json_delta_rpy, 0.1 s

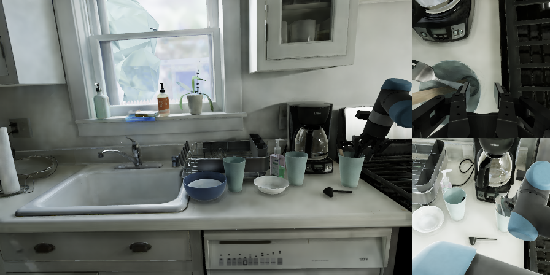R 561 -338 122, 34 -10 -94, -54 -83 -11, 36. Camera 61 629 426, 86 -47 -22, -49 -87 -5

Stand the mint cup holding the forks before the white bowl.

{"arm": {"position": {"x": 0.6, "y": -0.1, "z": 0.1}, "grip": 0.26}}
